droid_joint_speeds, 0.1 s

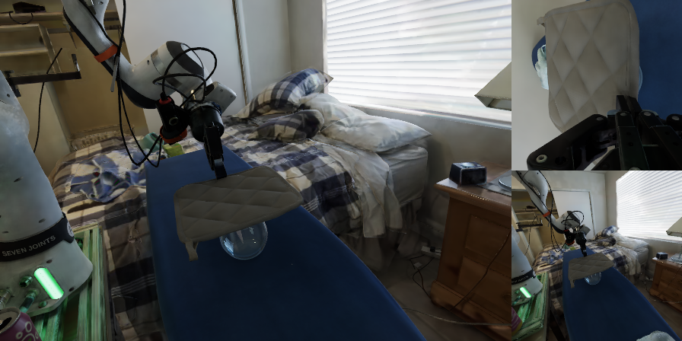R joints 6 -4 6 -147 -51 107 55, 369 -104 114, -14 -79 -60, 11 59 -80, 6. Camera 201 -654 341, 38 85 -37, 89 -45 -11

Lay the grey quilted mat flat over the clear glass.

[0.00, 0.00, 0.00, 0.00, 0.00, 0.00, 0.00, 0.95]
